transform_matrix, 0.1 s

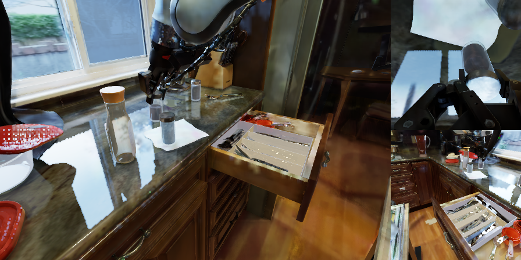R 703 265 113, 32 7 -94, -14 99 3, 44. Camera 209 605 321, 61 -63 -47, -72 -69 0
matrix: -0.936 -0.141 0.323 0.703 -0.124 0.990 0.074 0.265 -0.330 0.029 -0.944 0.113; gripper: 0.044

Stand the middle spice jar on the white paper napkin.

matrix: -0.943 -0.125 0.309 0.694 -0.119 0.992 0.038 0.281 -0.311 -0.001 -0.950 0.089; gripper: 0.003
